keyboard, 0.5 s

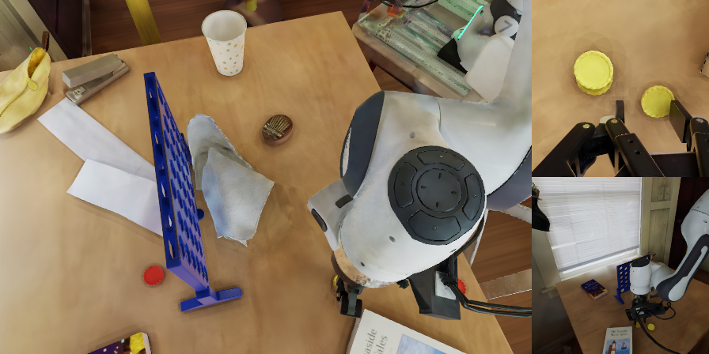R 119 568 103, 0 100 1, -18 1 -98, 47. Camera 587, -1 90 44, 100 1 0

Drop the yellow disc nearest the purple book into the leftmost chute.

> x1
